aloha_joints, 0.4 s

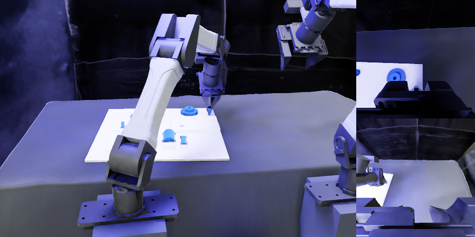R joints 0 73 71 -43 0 1, 330 -249 209, 70 0 -71, -1 -100 -1, 74. L joints -33 137 118 -41 -15 -24, 477 -29 39, 54 -6 -84, -9 -100 1, 10. Camera -576 231 441, 92 -13 -38, -14 -99 0
[-0.577, 2.396, 2.067, -0.715, -0.254, -0.422, 0.13, -0.003, 1.274, 1.231, -0.748, -0.004, 0.011, 1.00]

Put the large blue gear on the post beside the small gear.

[-0.476, 2.144, 1.763, -0.603, -0.160, -0.359, 0.00, -0.003, 1.274, 1.231, -0.748, -0.004, 0.011, 1.00]
